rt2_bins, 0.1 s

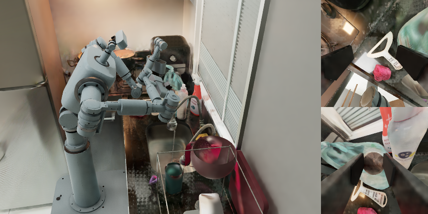R 468 196 345, 69 46 -56, 24 -87 -43, 39. L 386 415 300, -8 1 -100, 67 -74 -6, 88. Camera 157 -1492 1388, 12 82 -56, 99 -14 0

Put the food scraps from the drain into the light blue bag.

0 130 127 127 128 128 127 178 128 128 128 128 128 128 1
